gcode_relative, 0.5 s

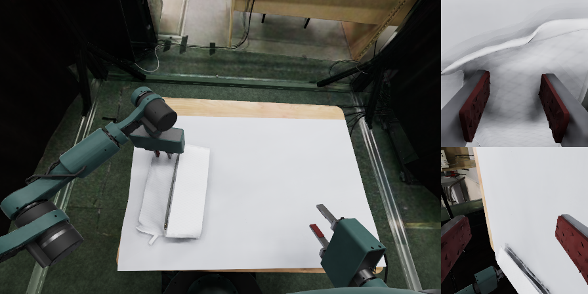R 323 -293 138, 80 5 -60, -60 9 -79, 60. L 597 107 14, -9 2 -100, -27 -96 0, 33. Base. Head -9 66. Camera 309 -7 684, 40 -11 -91, -14 -99 6

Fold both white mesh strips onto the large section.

T1 G91 G1 X0.0 Y0.0 Z0.0 A0.0 B0.0 C0.0 S59.8
T2 G91 G1 X-12.7 Y1.3 Z1.3 A0.0 B-0.7 C2.6 S31.9
